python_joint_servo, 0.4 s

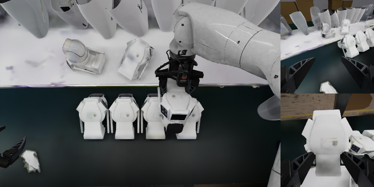R joints 17 -72 -47 -69 37 -57 77, 399 -128 188, -44 -1 -90, 3 100 -2, 65. L joints 123 -79 -152 -121 2 28 -83, 250 412 190, 73 -31 -61, -40 -92 -1, 90. Camera 156 -1 851, 34 0 -94, 0 -100 0
right.servo_j([0.295, -1.256, -0.827, -1.211, 0.653, -0.992, 1.338])
right.gripper.move(0.065)
left.servo_j([2.152, -1.376, -2.660, -2.110, 0.037, 0.492, -1.450])
left.gripper.move(0.090)

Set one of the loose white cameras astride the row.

right.servo_j([0.285, -1.249, -0.826, -1.231, 0.623, -0.977, 1.311])
right.gripper.move(0.023)
